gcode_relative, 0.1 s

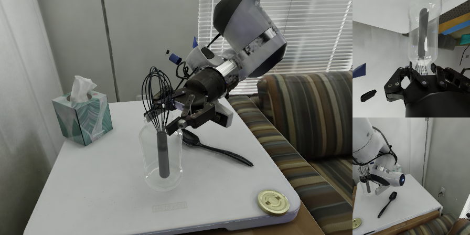R 636 230 189, -4 98 -21, -100 -5 -2, 61. Camera 316 465 432, 65 -57 -51, -67 -74 -1

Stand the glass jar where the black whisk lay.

G91 G1 X-0.1 Y0.3 Z-0.7 A0.0 B0.0 C0.2 S21.4
